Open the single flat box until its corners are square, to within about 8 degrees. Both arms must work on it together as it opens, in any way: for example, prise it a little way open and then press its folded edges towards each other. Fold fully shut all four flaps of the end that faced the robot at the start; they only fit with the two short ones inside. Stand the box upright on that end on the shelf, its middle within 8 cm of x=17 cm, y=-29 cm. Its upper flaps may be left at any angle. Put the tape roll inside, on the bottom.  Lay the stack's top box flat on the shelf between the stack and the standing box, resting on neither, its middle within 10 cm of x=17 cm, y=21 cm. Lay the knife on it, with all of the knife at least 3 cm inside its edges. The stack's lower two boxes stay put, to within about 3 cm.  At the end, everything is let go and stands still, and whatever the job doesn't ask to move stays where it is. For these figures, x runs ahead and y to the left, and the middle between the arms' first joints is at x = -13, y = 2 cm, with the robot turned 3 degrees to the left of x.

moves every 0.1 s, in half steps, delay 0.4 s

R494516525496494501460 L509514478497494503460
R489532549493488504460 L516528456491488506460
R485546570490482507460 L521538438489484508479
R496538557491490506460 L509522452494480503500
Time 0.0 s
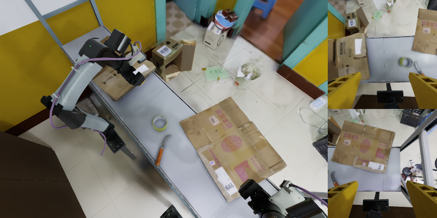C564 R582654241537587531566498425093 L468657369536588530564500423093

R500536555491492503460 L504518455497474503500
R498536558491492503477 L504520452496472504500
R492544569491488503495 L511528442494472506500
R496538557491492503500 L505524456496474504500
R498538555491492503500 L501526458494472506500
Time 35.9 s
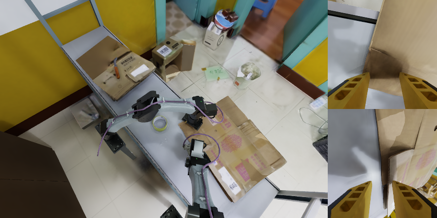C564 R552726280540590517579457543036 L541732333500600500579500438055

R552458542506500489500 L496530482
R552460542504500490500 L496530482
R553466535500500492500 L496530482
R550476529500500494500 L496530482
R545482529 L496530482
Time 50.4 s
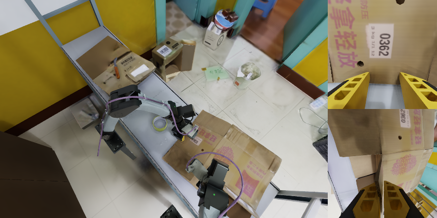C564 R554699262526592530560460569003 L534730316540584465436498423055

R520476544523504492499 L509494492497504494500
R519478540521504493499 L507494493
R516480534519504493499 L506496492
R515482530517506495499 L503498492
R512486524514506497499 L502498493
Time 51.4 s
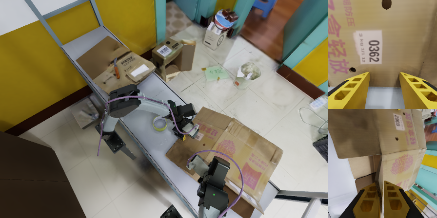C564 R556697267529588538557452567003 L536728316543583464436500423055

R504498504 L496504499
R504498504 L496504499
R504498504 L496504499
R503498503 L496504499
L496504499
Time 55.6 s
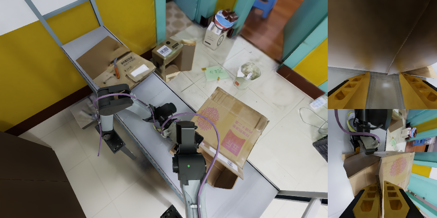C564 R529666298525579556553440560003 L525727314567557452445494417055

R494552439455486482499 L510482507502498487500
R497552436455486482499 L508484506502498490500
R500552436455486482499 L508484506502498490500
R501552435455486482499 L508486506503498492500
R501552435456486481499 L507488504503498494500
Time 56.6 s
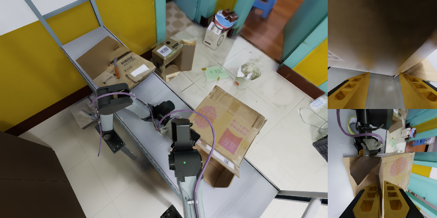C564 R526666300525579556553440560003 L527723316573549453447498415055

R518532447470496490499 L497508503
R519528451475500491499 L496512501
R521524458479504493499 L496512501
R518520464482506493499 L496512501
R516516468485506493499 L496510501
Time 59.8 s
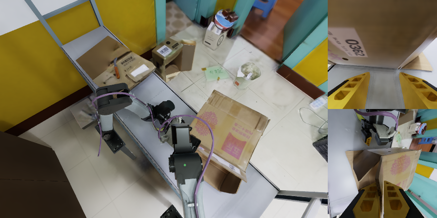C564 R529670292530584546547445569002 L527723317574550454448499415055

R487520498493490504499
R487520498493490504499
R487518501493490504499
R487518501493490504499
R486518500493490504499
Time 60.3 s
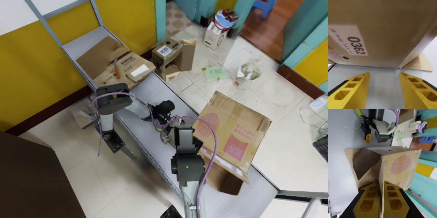C564 R531670290530584546548445569002 L527723317574550454448499415055

R484520501493490504499
R484518501493490504499
R487518501493492504499
R487518501493492504499
R487518501493492504499
R487518501493492504514 L485490479499490499460
R487518501493492504511 L468482458500480497460
R477488494497494506507 L460476436499468496463
R470440504514496506500 L472458427499460490483
R469428497514498506500 L495450452499460484500
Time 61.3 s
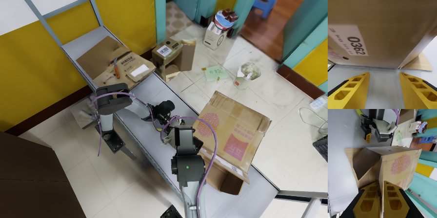C564 R531670289530585544546447571005 L527723317574550455449499414036

R471410487521502507500 L504452460497450483500
R475394488530506508500 L504458460497444483500
R479392504538508511500 L502462470499450484500
R503408500551516512500 L513462473497450483500
R524426491561526517500 L529462484496446482500
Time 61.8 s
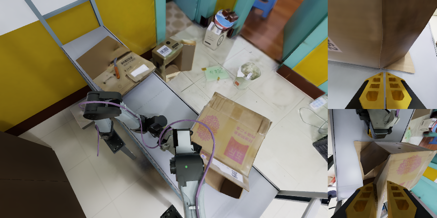C564 R529671280530590530543459581014 L520722300578552466461498408000

R539438482565530518500 L534464478496446482500
R548442487570534518500 L541466477496454482500
R548444501572534517500 L543470492495456483500
R546446511575532514500 L540476504496460484500
R551442515576530513500 L534480509496466487500
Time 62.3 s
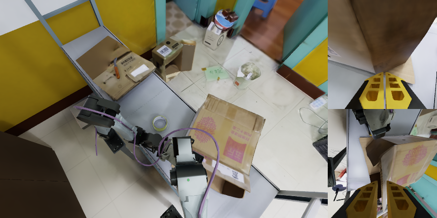C564 R532668267529592527549462578013 L520721288585550484481502402000

R553440515578528511500 L530482508497472489500
R555436517578526506500 L528482512496476490500
R558440519578520503500 L528484512497478491500
R562446521575518500500 L528486512499480493500
R565446524572514494500 L527488510499480493500
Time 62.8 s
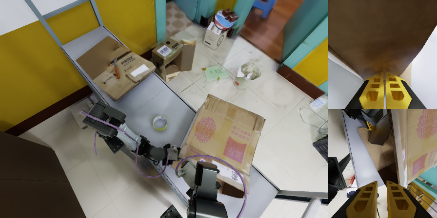C564 R542673251526592531570460559013 L526720285589545499498502400000

R566452528571508490500 L525492512500480494500
R572456528570504486500 L525494515501480496500
R577462525568504481500 L525496515501480496500
R583464526564500477500 L525496517501478496500
R587468524559496471500 L524496522501478496500
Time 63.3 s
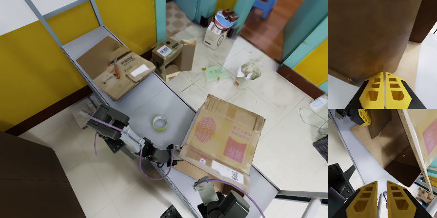C564 R550680240520590540588466534013 L531718285590542507507501400000

R593474519554496467500 L524496524501478496500
R584466524545494463500 L517496523500480497500
R589472514539496463500 L518498524500480497500
R596476505537500461500 L519498529500480497500
R606494492537506467500 L522498532501478496500
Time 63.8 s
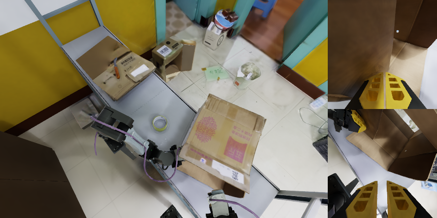C564 R556689235513581557596475514013 L536718286590540514515501401000

R595486497529502464500 L516498531503480497500
R595490506529502464500 L516498537503478497500
R599500510530504465500 L518500541503476497500
R597504509527506468500 L520500541503476497500
R599512522529508472500 L516500543503476497500
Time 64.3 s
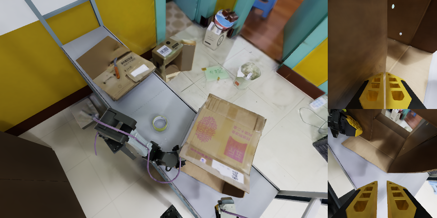C564 R563698232509572569599484504013 L539718287590539519521501402000

R600514537529510472500 L513498543503476497500
R597508540527510474500 L509500538501480499500
R590508550529512475500 L505500534501482499500
R587506558529514475500 L499500528501486499500
R568492556526514469500 L471494516501498501500
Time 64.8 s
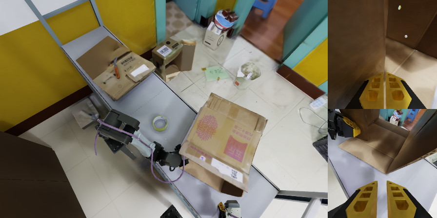C564 R567709234506562578600493498013 L542718290589538526528501404000

R561472552522512465500 L442490506501510504500
R563454542519512459500 L428486503501516507500
R563440539518510455500 L422466489497526503500
R560436536516510454500 L425452477494534500500
R560436534515508455500 L431462475496534501500
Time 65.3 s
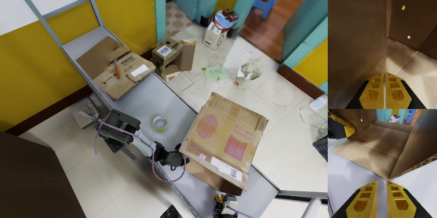C564 R566721242504557582600505492013 L540720293587540528530503404000

R557438536514510456500 L431466489499540504500
R553440541512512458500 L428468506500546506500
R555440536513510459500 L438478510501538507500
R560434542513512459500 L443476527501538507500
R563432548515514458500 L443480530503544509500
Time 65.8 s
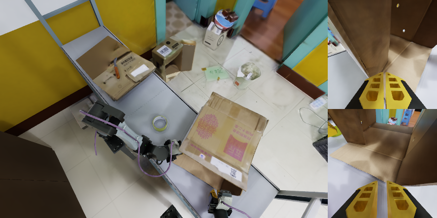C564 R563721246508554584599503488013 L526715292590542513514501401000

R560430548516512456500 L441490531504540510500
R563426553519516456500 L436486529504546510500
R568420562521518455500 L430490523504552513500
R568416562523516455500 L433498520504548513500
R577410568526520455500 L428500514503550514500
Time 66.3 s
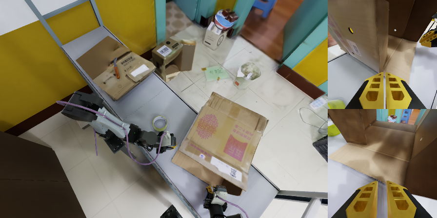C564 R558724250509557582599504487013 L516708301590544496496500400000

R581406569529520455500 L423508507503554517500
R576406574529518458500 L426504510501550516500
R578406575532520458500 L446498493500542508500
R581402578535520458500 L469490474499534501500
R579398568535518458500 L484484471499524499500
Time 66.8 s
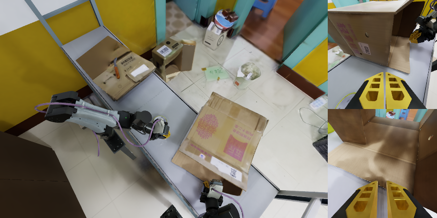C564 R558726256513559579599501483013 L506704311585549479475501403000

R578390558538516458500 L492480480499516496500
R575384555540512458500 L497476486499512493500
R572386564539510460500 L500474489500510492500
R567388563539508460500 L502478493499506493500
R567388563537508461500 L500486497
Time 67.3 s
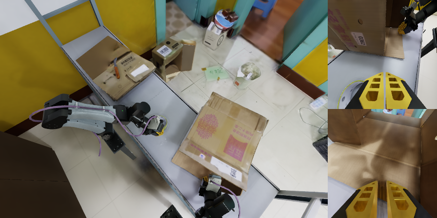C564 R559728260518562576597498478013 L500707311577555467462498407000

R570384561539508460500 L500494500
R568384559540506461500
R567382561540506461500
R565382559540504461500
R567386563539506460500
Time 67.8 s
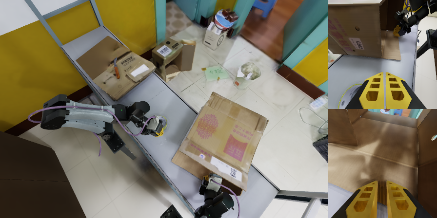C564 R560729261520563575597497476013 L500703310577552464458499409000

R561400558535506464500
R549418550530504468500
R543436542525506474500
R542440540523506475500
R542436543525506474500
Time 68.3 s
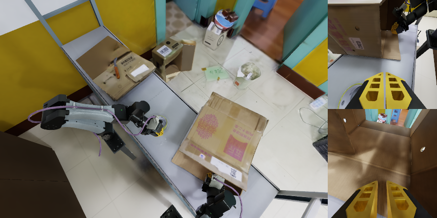C564 R565722266526556579596493473013 L500703310577552463458499409000

R540434539525504474500
R536434532525502474500
R533436529523502475500
R532438527523502475500
R531438526523502475500
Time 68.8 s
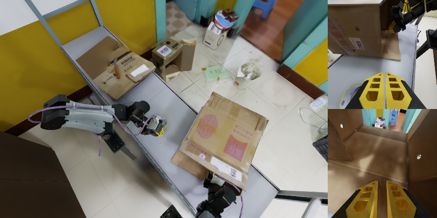C564 R566722269528555579595493471013 L500703310577552463458499409000

R531438526523500475500
R528442526522500476500
R524448522519500479500
R518458516514500483500
R512466513512500486500
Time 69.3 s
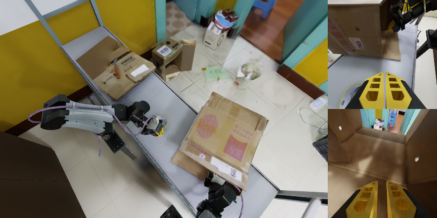C564 R568721270530553580595491470013 L500703310577552463458499409000

R510472510509500489500
R507478507509500492500
R504484504506500494500
R503492503
hold
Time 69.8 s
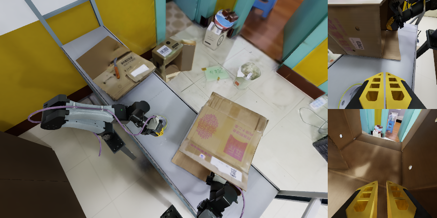C564 R570716272533546582594487469013 L500703310577552463458499409000

hold
hold
R499502499
R499502499
hold
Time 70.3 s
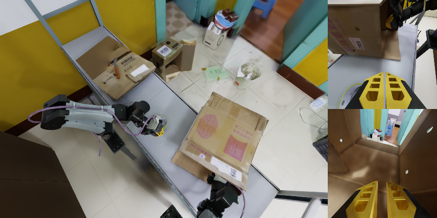C564 R571714273534543584594485469013 L500703310577552463458499409000

R499502499
R499504499
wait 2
R484500471493500504500
R470498446487500507500
R466500439486498505500
R455524424479498512500
R441554413468496522500
R442558423470494524500
R441550418468496525500
R438552415464496532500
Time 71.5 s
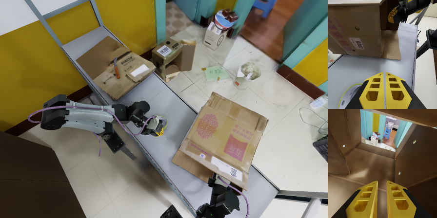C564 R570706267538540583592482467013 L500703310577552463458499409000

R446544430470496529500
R449522433473496526500
R448512428474496528500
R454514441478496524500
R474512447487490518500
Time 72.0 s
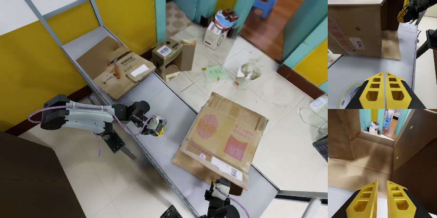C564 R564707252539553575592483465013 L500703310577552463458499409000

R494516450491482517500
R522514445497482514500
R535506455504474507500
R516498482508470500500
R520492486510470496500
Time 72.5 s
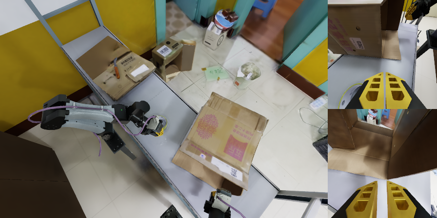C564 R564707239537565567591487462013 L500703310577552464458499409000

R529488481511472495500
R524488482511480497500
R526496489516478499500
R520500500517476497500
R526506525524474496500
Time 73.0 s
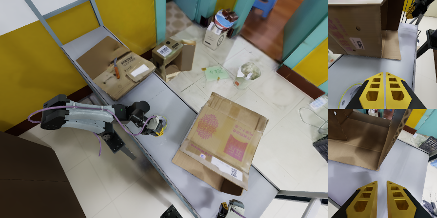C564 R574708230530567568594489469013 L500703310577552464458499409000

R500500500500500500500
R500500500500500500500
R499492479497508497500
R495492480500508500500
R490496487501504504500
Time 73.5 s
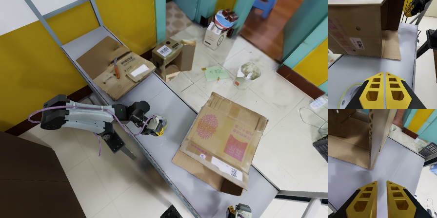C564 R578710231522565572597490480013 L500703310577552464458499409000

R490500490503504506500
R490500490503504506500
R490502498513516510500
R491504506521528516500
R491508517528536520500
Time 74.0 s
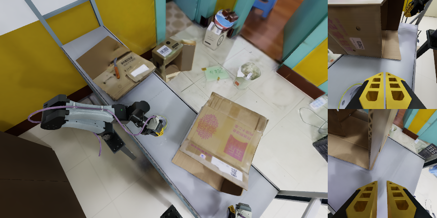C564 R579709229526566570597486478013 L500703310577552464458499409000

R490510530535538522500
R498512552536530518500
R507510571535520511500
R510508577531512506500
R514508570527512502500
R505508554521510499500
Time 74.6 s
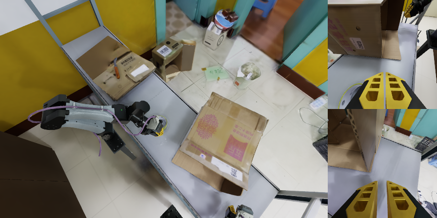C564 R579710230536561570590495458013 L500703310577552464458499409000

R491512542517506500500
R480508531511502500500
R471506525507500499500
R466504525506498497500
R459506526506496497500
